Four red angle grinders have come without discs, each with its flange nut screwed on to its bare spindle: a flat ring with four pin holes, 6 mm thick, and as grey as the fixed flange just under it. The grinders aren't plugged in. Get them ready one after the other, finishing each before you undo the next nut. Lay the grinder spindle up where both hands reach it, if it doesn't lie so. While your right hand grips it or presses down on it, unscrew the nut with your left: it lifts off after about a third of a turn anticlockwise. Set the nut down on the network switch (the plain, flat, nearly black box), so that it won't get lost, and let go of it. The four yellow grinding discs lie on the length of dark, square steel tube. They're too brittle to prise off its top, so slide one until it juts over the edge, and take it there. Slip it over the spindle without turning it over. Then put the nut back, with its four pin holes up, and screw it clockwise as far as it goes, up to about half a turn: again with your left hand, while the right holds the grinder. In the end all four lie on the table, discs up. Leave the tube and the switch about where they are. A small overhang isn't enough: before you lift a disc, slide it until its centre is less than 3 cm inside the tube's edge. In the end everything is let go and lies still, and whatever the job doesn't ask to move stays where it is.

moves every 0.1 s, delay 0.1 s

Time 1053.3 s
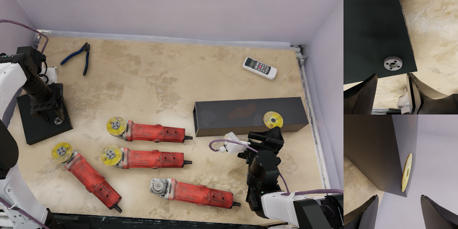C566 R587687317526532591506405531060 L405695332501600500599499516046

R503496515503500500488
R504493515504501500488
R504492514505501500480
R505492513504501500488
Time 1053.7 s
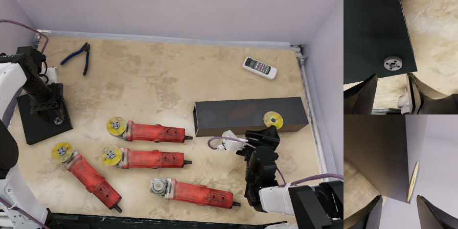C566 R586689320525533591506406533045 L405695332501600500599499516046

R505492511504501500481
R506491509504502500488
R505492507504502499475
R505493505503502499482
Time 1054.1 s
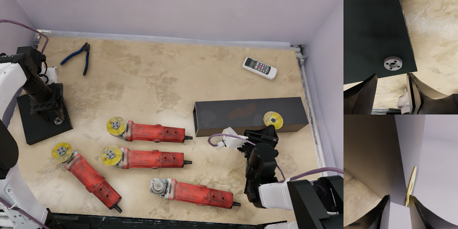C566 R587688322525533591507406532021 L405695332501600500599499516046

R505493504503502499488
R505499502
R505499502
R505499502
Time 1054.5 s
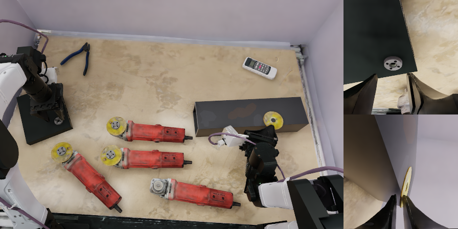C566 R587687323525530592507405529009 L405695332501600500599499516046

R504500501
hold
hold
R500501498498500499491
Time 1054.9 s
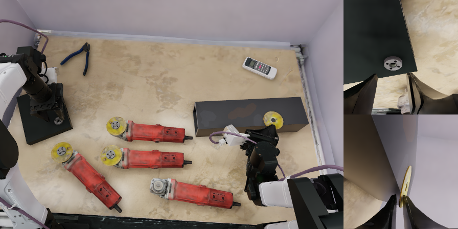C566 R588687323526530592507405529009 L405695332501600500599499516046

R501503496496500499491
R500502494495500500495
R500501492494500500500
R499496491496500500500
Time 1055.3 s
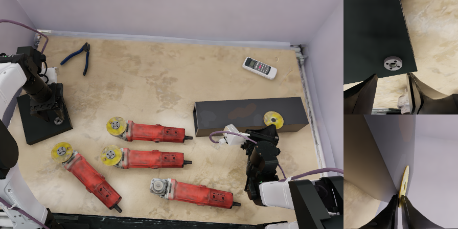C566 R588685323527530592506404529003 L405695332501600500599499516046

R499495491496500500497
R499498491494500500500
R501501491493500499500
R492482498501501501500
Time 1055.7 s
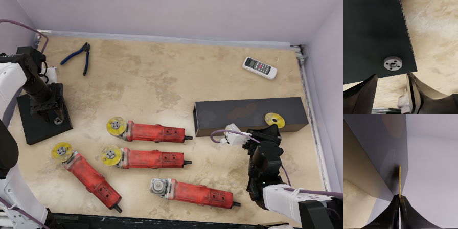C566 R588682322527531591506405531001 L405695332501600500599499516046

R483464505510502502499
R460456508516496504499
R442457508520490507499
R435472494517484508499
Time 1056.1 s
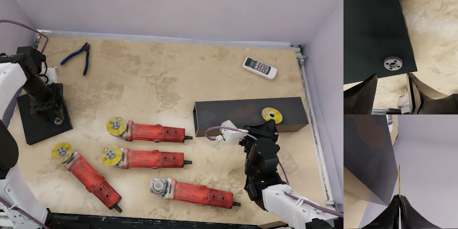C566 R575673324518522596504403522001 L405695332501600500599499516046

R435479483516482510499
R439489470513481510499
R441495462509480510499
R442496459507479509499
